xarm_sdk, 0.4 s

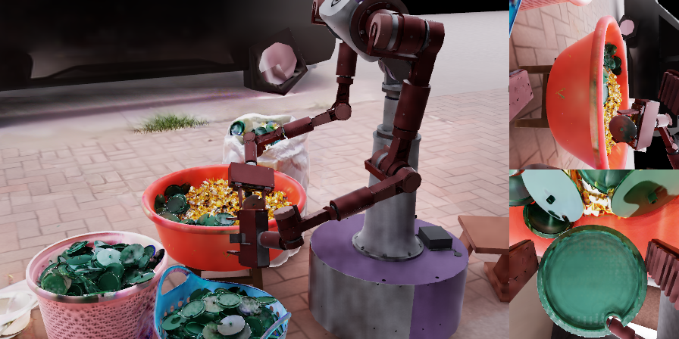R 349 -23 468, 5 82 -58, -97 -10 -23, 75. L 441 255 496, 49 -81 -31, -1 -36 93, 92. Camera 541 1834 1284, -10 -93 -34, -99 11 0
right.set_servo_cartesian([348.8, -23.3, 467.8, -158.3, 51.6, -66.9])
right.set_gripper_position(692)
left.set_servo_cartesian([440.5, 255.4, 495.9, 108.2, -10.5, 27.9])
left.set_gripper_position(849)

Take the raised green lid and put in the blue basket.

right.set_servo_cartesian([354.4, -15.5, 488.6, -151.9, 65.1, -65.8])
right.set_gripper_position(515)
left.set_servo_cartesian([438.0, 225.0, 513.3, 102.0, -6.9, 28.8])
left.set_gripper_position(850)
